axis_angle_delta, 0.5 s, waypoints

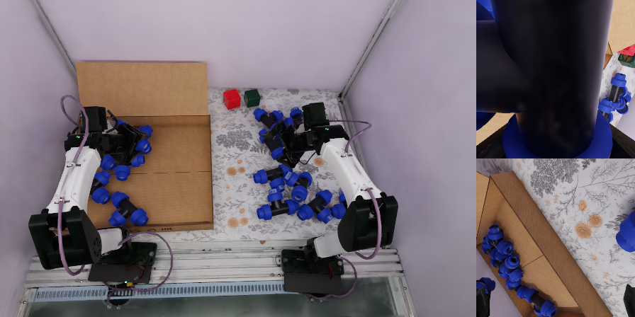R 320 -151 202, 28 58 -77, -50 -59 -63, 92. L 311 277 189, 54 -39 -74, 61 -43 67, 55. Camera -182 3 989, 50 -5 -87, 3 -100 7

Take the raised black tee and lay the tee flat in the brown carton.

right position: -5.9 -6.6 -2.1; rotation: -0.94 0.30 0.15 23.7; gripper: 9.3
left position: -10.0 9.4 -3.5; rotation: 0.66 0.73 0.19 27.7; gripper: 4.0
